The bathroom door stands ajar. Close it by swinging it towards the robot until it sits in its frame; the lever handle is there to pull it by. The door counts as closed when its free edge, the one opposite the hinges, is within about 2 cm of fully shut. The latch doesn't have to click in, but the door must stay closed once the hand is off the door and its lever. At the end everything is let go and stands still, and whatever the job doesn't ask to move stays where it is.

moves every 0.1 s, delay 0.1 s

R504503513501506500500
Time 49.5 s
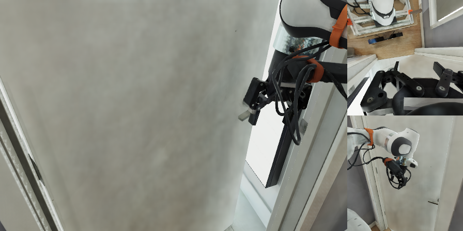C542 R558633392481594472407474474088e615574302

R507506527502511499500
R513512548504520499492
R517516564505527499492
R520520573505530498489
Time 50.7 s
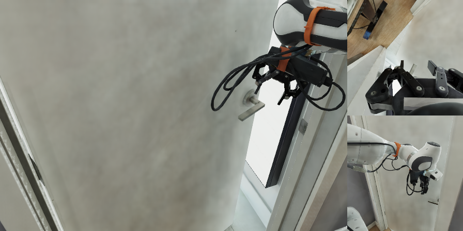C542 R571653445476597507415476547061e603568323

R504548563505533499495
R498548549504529500493
R495547535504525500500
R496531520503517501500
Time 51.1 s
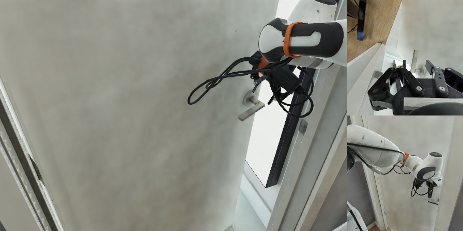C542 R572666460481597517430475567054e598568334

R498515510502510501500
R501502504501505501500
R502495502501503501500
R502495501
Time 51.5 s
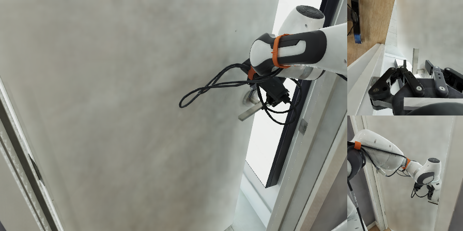C542 R571673463483597519437474573053e596568339

R501495501
R500495500
R499496500
R499497499
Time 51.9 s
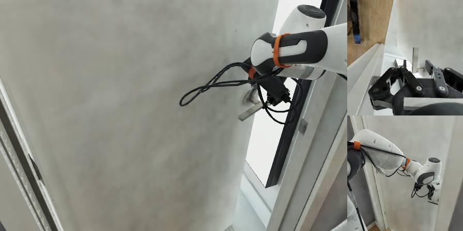C542 R571672464483596520438474574053e596568339

hold
hold
hold
R500502499
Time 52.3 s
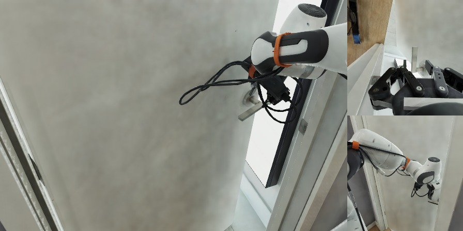C542 R571672463483596521438473574053e596568339

R500502499
R500502499
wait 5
R496515506
R491531513
R488548519
R485561524
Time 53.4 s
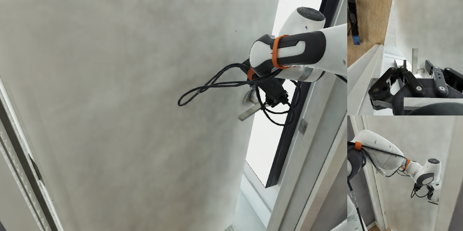C542 R570675464482596521439473575053e595569341

R487559523
R488552521
R491536518
R493523517
